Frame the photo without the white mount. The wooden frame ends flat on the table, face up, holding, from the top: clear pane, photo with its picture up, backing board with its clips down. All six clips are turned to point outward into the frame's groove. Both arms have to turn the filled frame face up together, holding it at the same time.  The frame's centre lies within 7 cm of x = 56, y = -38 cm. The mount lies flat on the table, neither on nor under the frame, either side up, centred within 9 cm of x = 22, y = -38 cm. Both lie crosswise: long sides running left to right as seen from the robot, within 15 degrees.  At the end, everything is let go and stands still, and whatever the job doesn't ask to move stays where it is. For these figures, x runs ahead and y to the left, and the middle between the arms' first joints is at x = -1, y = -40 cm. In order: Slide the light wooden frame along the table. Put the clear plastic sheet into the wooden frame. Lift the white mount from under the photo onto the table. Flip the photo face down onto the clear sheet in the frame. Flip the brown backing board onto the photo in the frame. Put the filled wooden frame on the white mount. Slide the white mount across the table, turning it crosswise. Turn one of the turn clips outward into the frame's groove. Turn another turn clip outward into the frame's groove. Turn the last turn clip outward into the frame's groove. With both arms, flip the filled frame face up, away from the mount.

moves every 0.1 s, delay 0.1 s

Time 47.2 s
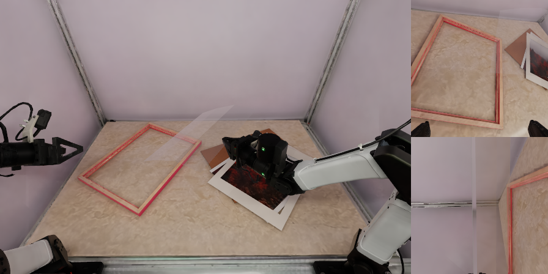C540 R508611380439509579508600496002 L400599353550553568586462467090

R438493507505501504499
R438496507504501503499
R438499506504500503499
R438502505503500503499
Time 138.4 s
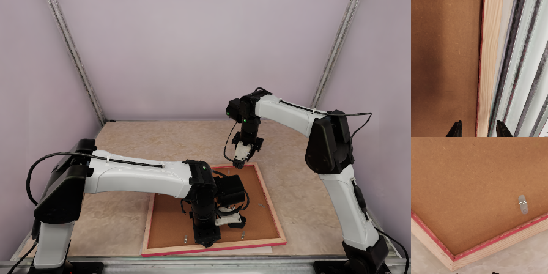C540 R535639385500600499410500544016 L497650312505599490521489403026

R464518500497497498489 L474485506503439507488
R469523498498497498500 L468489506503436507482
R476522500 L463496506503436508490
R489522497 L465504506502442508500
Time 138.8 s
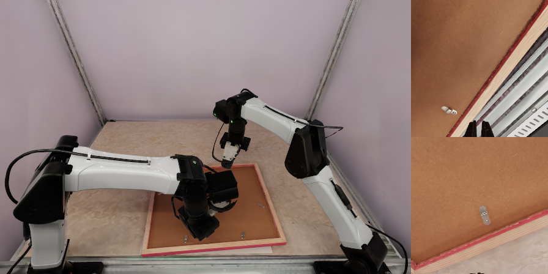C540 R524642387499600499408500538000 L492644312506600494567491426002

R495520498 L467508506503448508500
R498520497 L474510505503461507500
R498520497 L479512504503471506500
R496512499 L486515504502482504500
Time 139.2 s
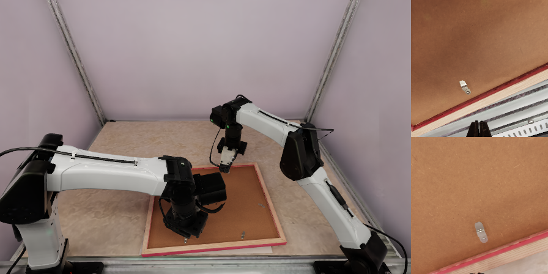C540 R523648387502600497407503538000 L484645312501600496593497463000

R496507500502502501500 L491518504502489503500
R496502500502502501500 L495518505502494501500
R497501499502502501500 L498518505503496501500
R497497499502503501500 L498514505503497501500
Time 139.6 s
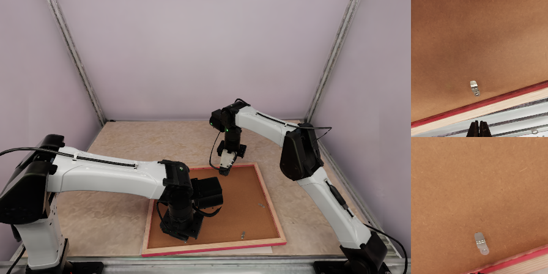C540 R523651387502600496407503538000 L482649312500600497596499472000

R497497498502503501500 L497511505502498501500
R497494498502502501500 L496509504502498502500
R497492499502502501500 L495509504502498503500
R497492500 L495508503502498503500
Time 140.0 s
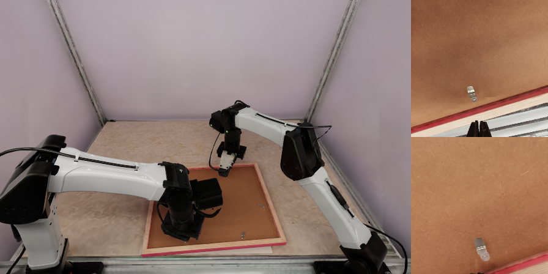C540 R522652386501600497408503539000 L482650312501600497596498473000

R499496500 L495508503502499503500
L495508503501499503500
L496506502
L498505502
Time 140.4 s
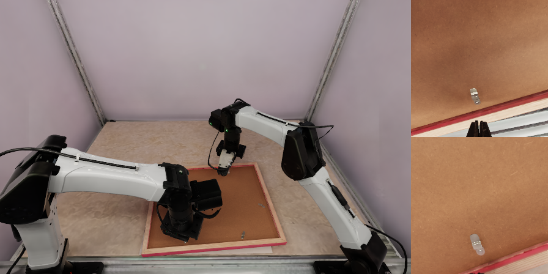C540 R522650386501600498408502540000 L482650313500600498597499474000

L498504501
L499504500
L499504500
L499502499
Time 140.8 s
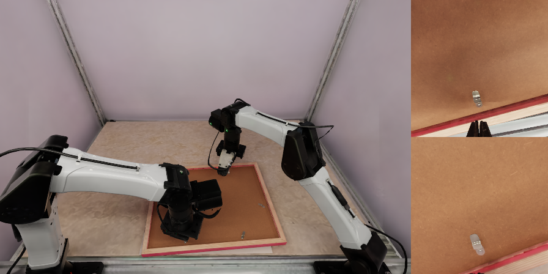C540 R522650386501600498408502540000 L481651313499600499597501474000

L500501499
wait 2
R497506502 L499503499
R494511503 L498507498
R494514503 L498510498
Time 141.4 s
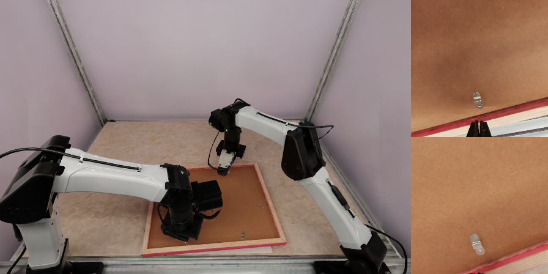C540 R521650387500600499408500540000 L481652313498600498597501474000

R496520501 L500511498
R498526499 L502510499
R499529498 L503510499
R501531497497500498500 L504509500
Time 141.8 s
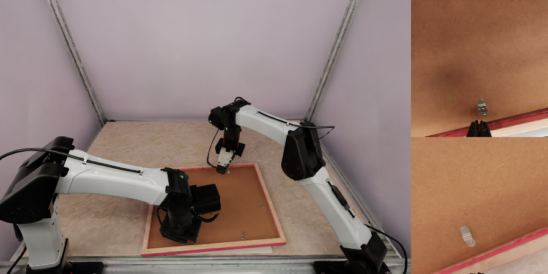C540 R520649388498600501408498540000 L480655313498600498597502475000

R502530496497500498500 L504508500
R501526497 L504507500
R500520499 L503507500
R499515500 L502505500
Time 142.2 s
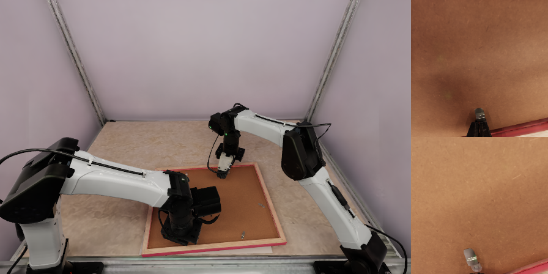C540 R521655387500600498408501540000 L480657313498600498597502475000

R499511500 L501505499
R500510499 L501505499
R501509498 L501505499
R501510497 L501505499
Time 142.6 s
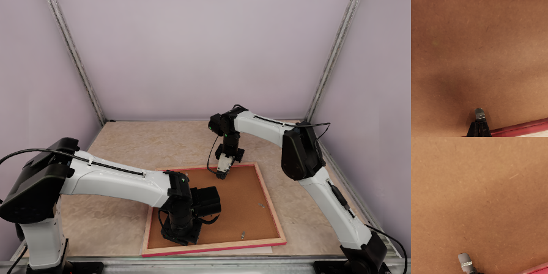C540 R521656387499600499408500540000 L480657313498600498597501475000

R502510497 L501505499
R501508497 L501505499
R501508497 L501505499
R501507497 L501505499
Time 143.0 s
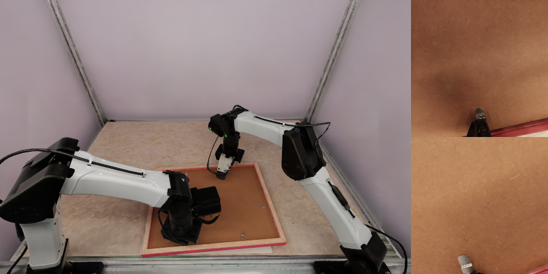C540 R521657387499600499408500540000 L480657313498600498597501475000

R501511498498507499500 L501508499500507500500
R502514498498513499500 L501511499500514500500
R502514498498530499500 L501510499500531500500
R502514498498544499500 L502510499500546500500
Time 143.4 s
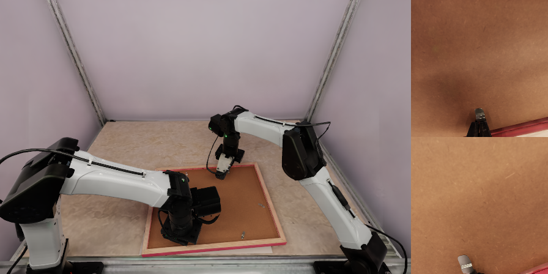C540 R521657387499600500411499545000 L480657313498600499595501470000

R502514498498560499500 L502510499500562500500
R502514498497570499500 L502510498500572500500
R501514498497577499500 L503510498499579500500
R501514497497580500500 L503510497499583500500
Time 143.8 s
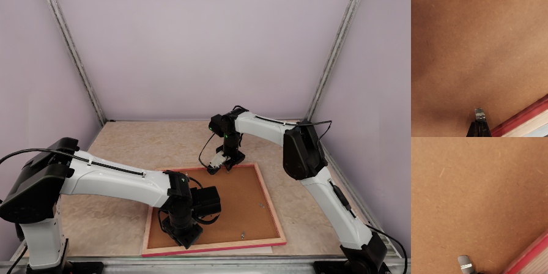C540 R521657387500600501452499588000 L480657314498600500563501422000

R501514498497582500500 L503510496499585500500
R500514498497583500500 L502510495499586500500
R500514498497583500500 L502510494499586501500
R499514498498583501500 L501510494498586501500
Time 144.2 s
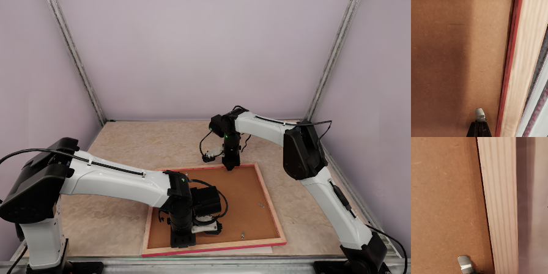C540 R522657387501600501525499597000 L480657315498600501494501400000

R499514498498584501500 L500510494498586501500
R499514499498584501500 L499511494498587502500
R498514500498584500500 L498511493498587502500
R498514500499584500500 L497510492499587502500
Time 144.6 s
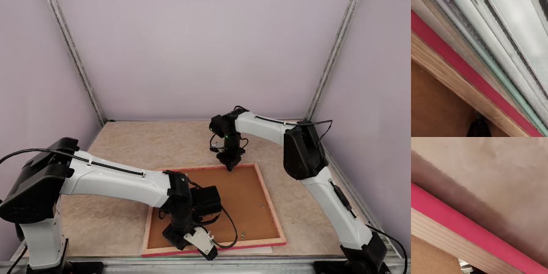C540 R522657386501600500579499561000 L481657315499600501434500425000

R498513501499577500500 L496511493499580502500
R498513501499571500500 L495511493499574503500
R498514502499556500500 L494511494499559503500
R498513502499544500500 L494511494499548503500
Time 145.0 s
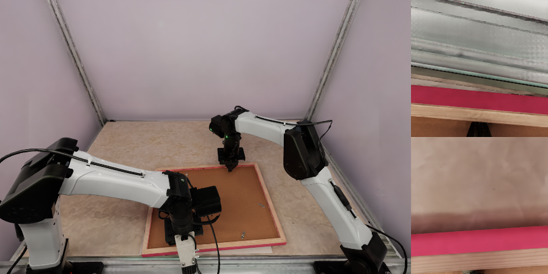C540 R522657385501600498600499496000 L482657315500600501401500485000

R499513503500529499500 L494511494498532503500
R499513503500518499500 L494511494498521503500
R500506503500510499500 L494504494498513503500
R500499503500505499500 L493498494498508503500
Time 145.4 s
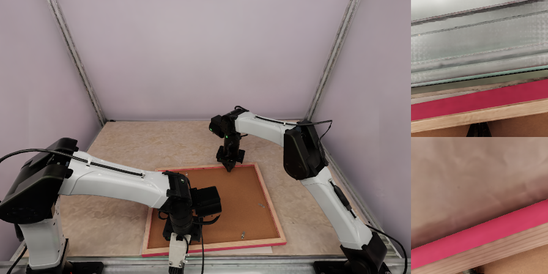C540 R521657385501600498594499467000 L482657314501600501401500515000

R499491505500503499500 L493491495498506503500
R497484509 L494484495498505503500
R497478506 L494477495498505503500
R499477500 L495470495499504502500
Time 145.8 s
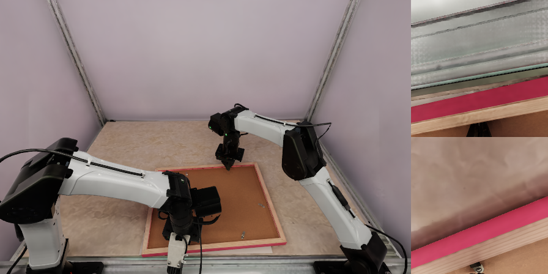C540 R519653388499600500594501465000 L481657314498600501401498517000

R504486495498501497500 L498471496499504500500
R503493496498501497500 L501475497499504499500
R502498497 L502478497499504498500
R501502499 L504479497500503497500
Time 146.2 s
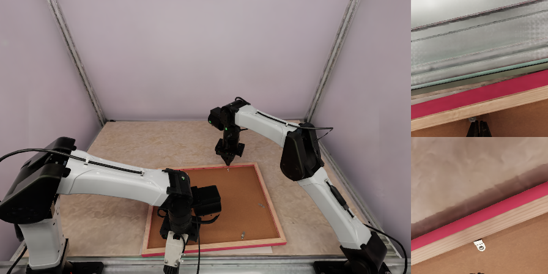C540 R520649387500600499593500464000 L480655314495600500402495517000

L505479498500503496500
R499502501 L506480498500503496500
L506481498500503496500
L504487498499503497500
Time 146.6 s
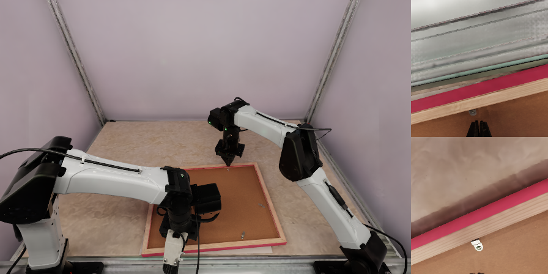C540 R520650386501600498593498464000 L480652314496600500402496518000

R501498501 L500495497
R501498501 L498501498
R501498501 L500503497
R500498502 L500503498
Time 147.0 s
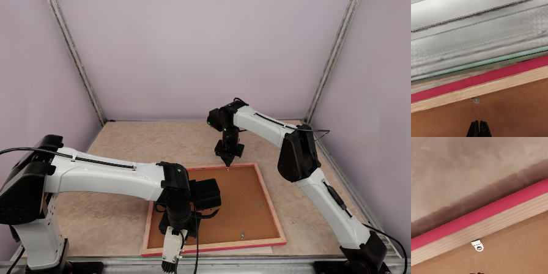C540 R520650386502600497593497464000 L481649314498600501402498520000

R500498501 L501503498
L501503499
L500503499
L500503500
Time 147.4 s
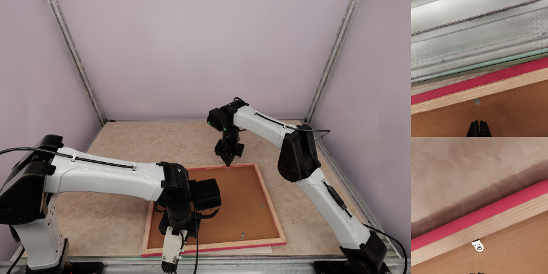C540 R520649386502600498593498464000 L481649314498600499402499521000

L500502500
L500503500
L500502500
L500502500
L500502500
L500502500
L500502500
L500502500
L500502500
R503498502502488502500 L493501504501496502500
R505495503504477503500 L486499507501492503500
R511489490505461503500 L478497522502487504500
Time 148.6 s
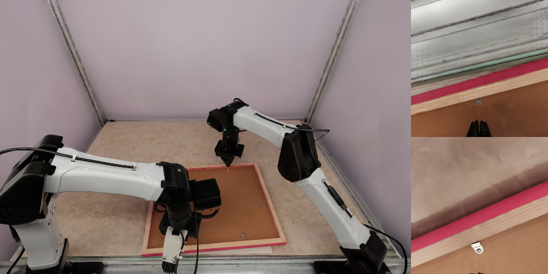C540 R521652385504600496595495470000 L481649314499600499402499520000

R513477483507450505500 L472496536503482505500
R515472463507438506500 L471493557503476506500
R512471451507429506500 L472492568503474506500
R507479438505424505500 L478491574503474506500
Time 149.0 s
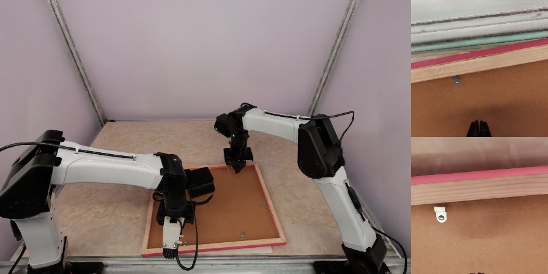C540 R529649375503600496599497510000 L475650324496600499400496503000

R502486433503422504500 L486492576502476505500
R499492432502422503500 L489493573501480505500
R500495431501423502500 L489493570499483505500
R497496430501425502500 L491491568498486503500
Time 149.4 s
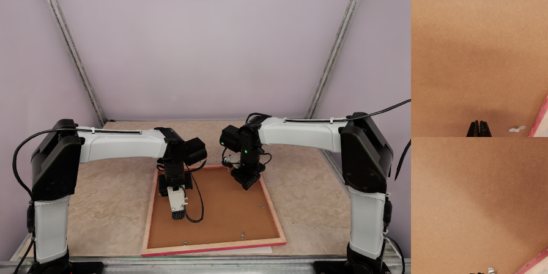C540 R532645351503600498568500573000 L472649348495600499403494478000

R495497430501426503500 L492490567498488502500
R491499436501433503500 L495492559497491501500
R489501442500440502500 L498493551497494501500
R485504457500454502500 L507497539498496499500
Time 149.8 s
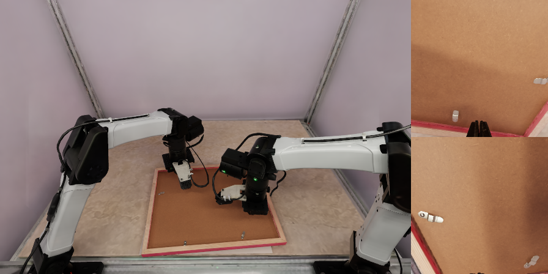C540 R532644328503600499506501600000 L472647372496600499407496463000

R483506468499465501500 L514499531499498498500
R488511483499479501500 L509505515
R493515493499488500500 L503509504
R496518498499494500500 L495510496497500502500
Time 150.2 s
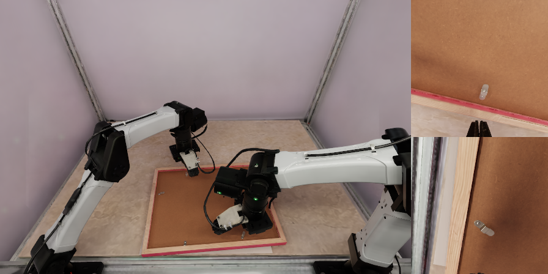C540 R529645318501600500473500596000 L477648383500600501408500460000

R498519499499496499500 L494510496
R498516499499497499500 L495508498
R498512499499497499500 L497504499
R498509499498497499500 L498500501
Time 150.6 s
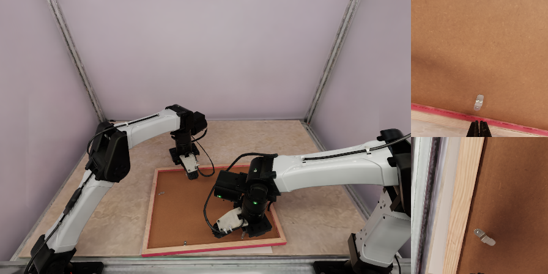C540 R528648318500600501470499596000 L476652382498600498408497460000

R499508498498497499500 L498499501
R499508498498498498500 L497499500
R500508498498498498500 L497499500
R500507498498498498500 L497499500
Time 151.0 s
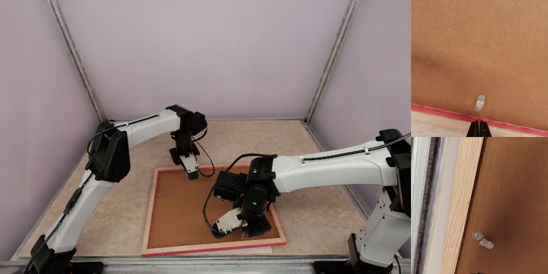C540 R528649318501600501469500595000 L476652382498600498408497460000

R499504498 L498497501
R499501498 L499496501
L499496501
L500496500
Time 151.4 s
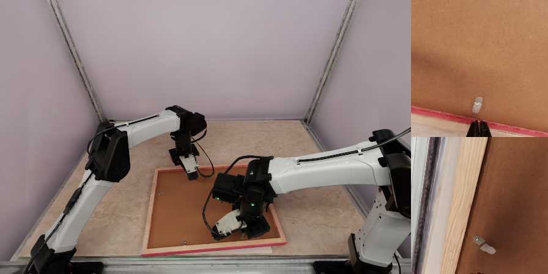C540 R528650318502600500468501595000 L476653382498600498408497460000

L500496500
L500496500
L500496500
L500496500
L500497500
L500497500
L500497500
L500497500
L500497500
L500498500
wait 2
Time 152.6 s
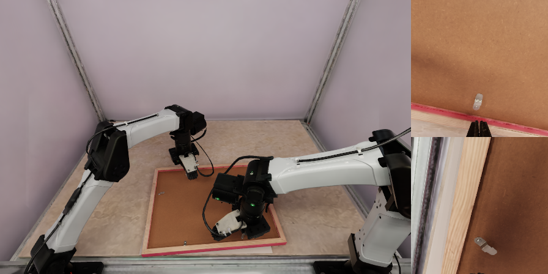C540 R528650318502600500468501595000 L476652382498600498408498460000

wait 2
R493505499 L501504502
R486510498500498500500 L503507506
R487513498 L503511505
R488511500 L503514505
R491505503501500504500 L502520503
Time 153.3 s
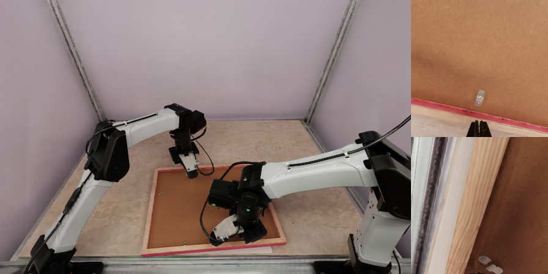C540 R526655317505600499466503594000 L476651383499600499408499460000

R494504504501501504500 L502523502
R498506503 L501525501
R502508502 L500527499
R505509501 L501524500
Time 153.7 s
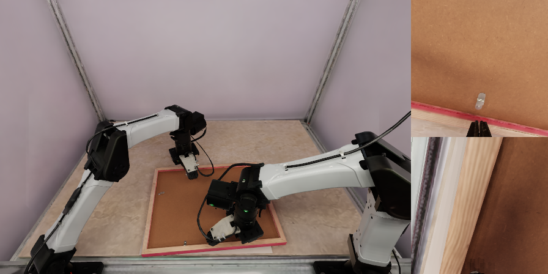C540 R524655317501600500466500594000 L476653383499600499408499460000

R505510501 L501522501
R504508501 L502517502
R504506502 L502515502
R504505501 L503511502
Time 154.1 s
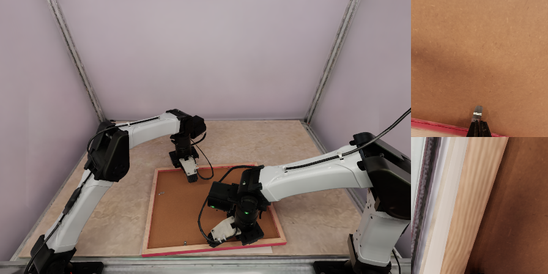C540 R525657317501600500466500594000 L476656382498600498408498460000

R504505501 L502511502
R504505501 L502510502
R504505502 L502510501
R504505501 L501510501
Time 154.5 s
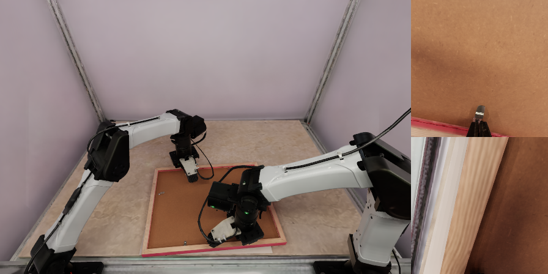C540 R525657317501600500466500594000 L476656383499600499408498460000

R504504501 L501510500
R504504500 L500510499
R504504501 L499510499
R504504501 L499508498
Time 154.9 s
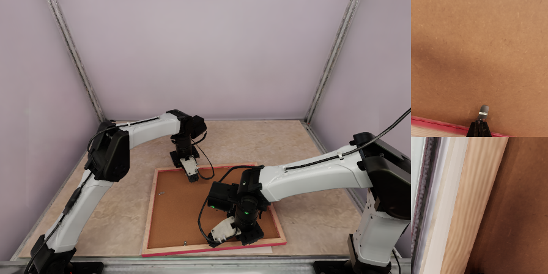C540 R525657317501600500466500594000 L477657383499600500408499460000

R504504501 L499505498
R504504500 L499504498
R504504500 L499504498
R504504500 L499504498
R504504501 L499504498
R504504501 L499504498
R504504500 L499504498
R504504500 L499504499
R504507500500507499500 L499508498499493501500
R504509501500513499500 L499511499499486501500
R504509501500530499500 L499511499499469501500
R505509502499545499500 L499511499499454500500
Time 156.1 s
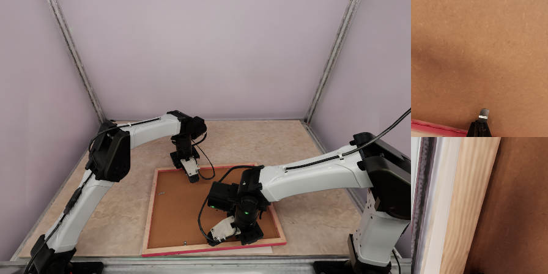C540 R525657317501600500473500596000 L477658383499600499412499453000

R505509502499560499500 L499511499499438500500
R506509501499571499500 L499511498499427501500
R506509499499577499500 L499511498498420501500
R507509499499581499500 L499511498498416501500
